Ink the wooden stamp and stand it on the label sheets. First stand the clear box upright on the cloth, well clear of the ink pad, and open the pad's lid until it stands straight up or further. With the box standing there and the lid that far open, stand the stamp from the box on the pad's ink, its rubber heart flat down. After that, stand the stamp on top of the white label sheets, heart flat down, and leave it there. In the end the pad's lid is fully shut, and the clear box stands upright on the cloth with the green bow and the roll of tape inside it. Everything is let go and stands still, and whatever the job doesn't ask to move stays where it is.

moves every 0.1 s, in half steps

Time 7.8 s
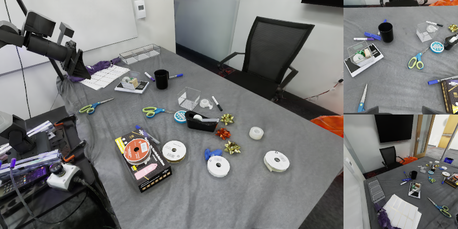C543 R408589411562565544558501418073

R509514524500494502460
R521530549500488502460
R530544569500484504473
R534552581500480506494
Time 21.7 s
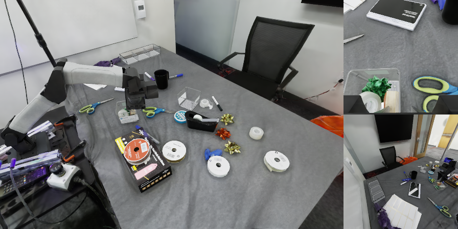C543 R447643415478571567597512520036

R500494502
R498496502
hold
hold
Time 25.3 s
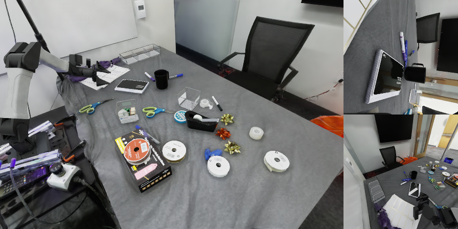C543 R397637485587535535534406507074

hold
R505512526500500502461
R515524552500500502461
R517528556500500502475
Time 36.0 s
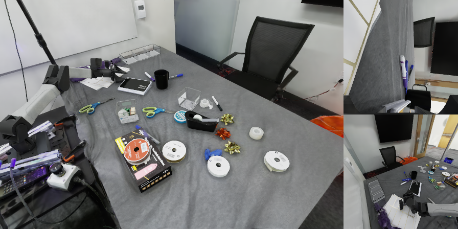C543 R415649510590526534526403505049

R496490502
R496490504
R496490504
R496492504
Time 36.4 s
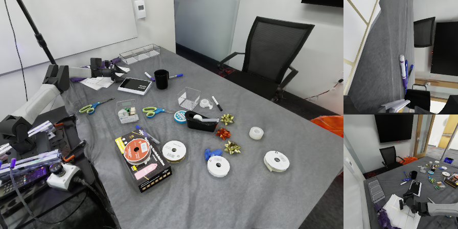C543 R416649510590526534526404505049

R496494504
R496480500504500498500
R494468498508498496500
R494458494514498494500
R494452496524500495500
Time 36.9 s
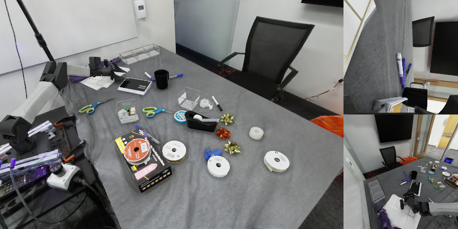C543 R415645508590525534525403505049

R494450496530500495508
R494452494532502495508
R494448490536502495509
R494446490538504495500
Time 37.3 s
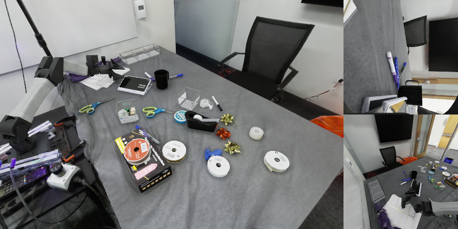C543 R415640506591521536524403497058

R492446486540504495507
R492444484540504495505
R493448478542502495508
R491448476542502495500
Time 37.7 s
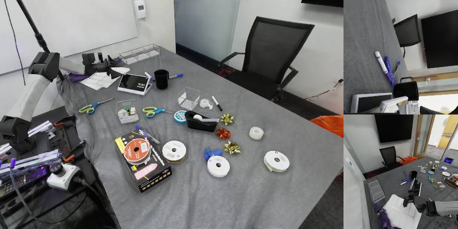C543 R414633502592515537523404482068

R489452474542500497507
R489454476544500497500
R490464480538500497500
R492470486534500499500
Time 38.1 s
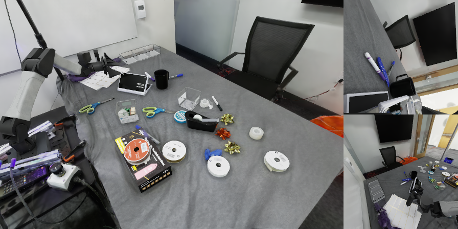C543 R413628497592509538522408469073

R492478490528502501500
R492484490526502501500
R492484488524502503500
R494490492518502500500
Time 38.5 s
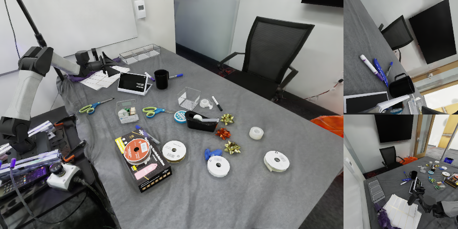C543 R412625495592507538523411461073

R496492496514500500500
R496498502512500500500
R496504502508498500500
R494506502506498500500
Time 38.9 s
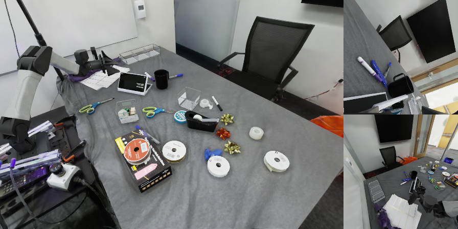C543 R412624494592505538522412458073

R496506502
R496506502
R498504502
R498506502
